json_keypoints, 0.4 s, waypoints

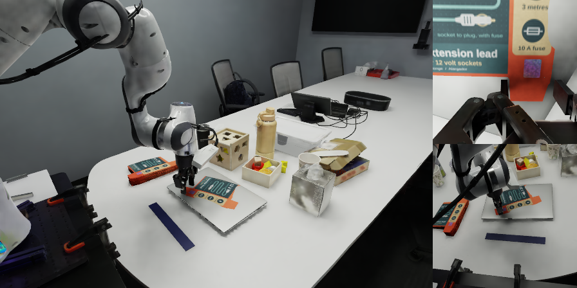R 553 46 41, 1 3 -100, -91 -41 -2, 55. Camera 123 -661 629, 57 69 -44, 77 -64 -2
{"arm": {"points": [551.9, 42.3, 160.5, 587.6, 61.0, 41.4, 518.9, 30.4, 39.8]}}

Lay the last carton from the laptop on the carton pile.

{"arm": {"points": [551.1, 46.7, 150.5, 593.5, 70.8, 31.5, 509.0, 34.4, 29.7]}}
